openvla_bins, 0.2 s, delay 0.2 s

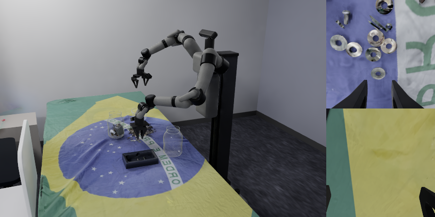R -172 -178 2330, 0 94 35, -71 25 -66, 89. L -140 175 1826, 1 94 35, 91 -15 40, 24. Camera 822, 0 -94 -34

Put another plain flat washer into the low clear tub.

128 128 128 128 128 128 253 128 134 130 128 128 128 70
